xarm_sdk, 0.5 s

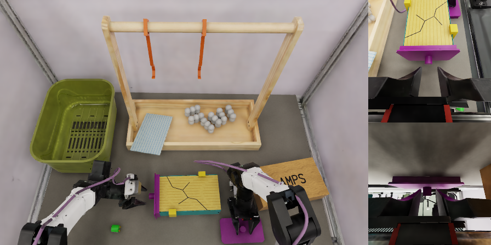R 149 -226 32, -48 -3 -88, 6 -100 0, 43. L 254 140 82, 4 -90 -44, -100 -4 0, 46. Camera 4 -2 1050, 50 0 -86, 1 -100 1
right.set_servo_cartesian([148.7, -225.6, 31.9, 179.8, 28.6, 3.3])
right.set_gripper_position(420)
left.set_servo_cartesian([254.0, 140.0, 81.7, 179.4, -64.1, -86.9])
left.set_gripper_position(442)

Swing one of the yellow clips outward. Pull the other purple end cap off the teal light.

right.set_servo_cartesian([146.8, -225.3, 58.7, 179.4, 29.1, 3.1])
right.set_gripper_position(429)
left.set_servo_cartesian([254.6, 141.1, 82.2, 179.9, -63.8, -87.1])
left.set_gripper_position(443)
